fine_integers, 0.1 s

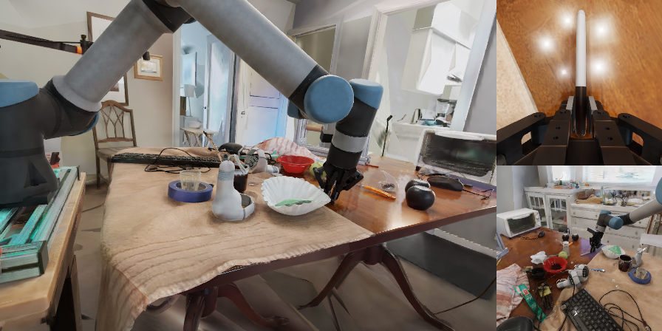R 717 -212 19, 15 30 -94, 89 -46 0, 12. Camera 200 -677 237, 46 86 -23, 89 -46 8
71676,-21224,1939,-25028,-15236,-4353,1187

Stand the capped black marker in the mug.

71658,-21207,3150,-25022,-15235,-4332,0
